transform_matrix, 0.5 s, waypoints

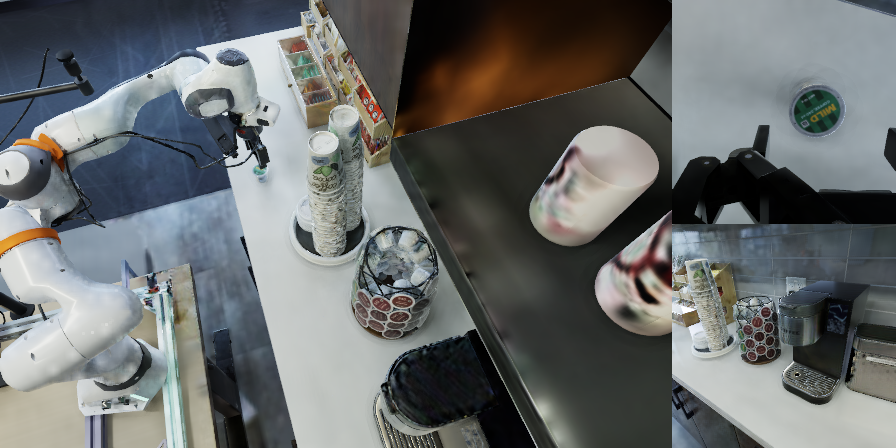R 422 461 101, 0 -1 -100, -27 96 -1, 81. Camera 420 -375 1054, 14 50 -86, 96 -28 -1
matrix: -0.964 -0.267 0.001 0.422 -0.267 0.964 -0.005 0.461 0.001 -0.005 -1.000 0.101; gripper: 0.081

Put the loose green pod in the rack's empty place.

matrix: -0.963 -0.271 -0.003 0.423 -0.271 0.963 0.000 0.462 0.003 0.000 -1.000 0.042; gripper: 0.080
